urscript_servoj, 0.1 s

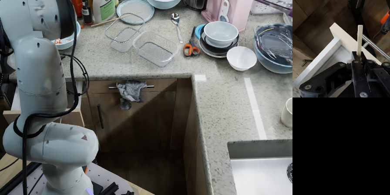R joints 19 18 31 -136 -27 123 0, 280 263 15, -10 -47 -88, -95 30 -6, 6. Camera -286 -434 1137, 53 27 -81, 45 -89 0
servoj([0.3252, 0.3222, 0.5359, -2.3676, -0.4750, 2.1471, 0.0054])
rq_move(238)

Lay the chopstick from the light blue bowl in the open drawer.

servoj([0.3932, 0.4304, 0.4762, -2.2750, -0.5891, 2.2121, 0.1935])
rq_move(255)
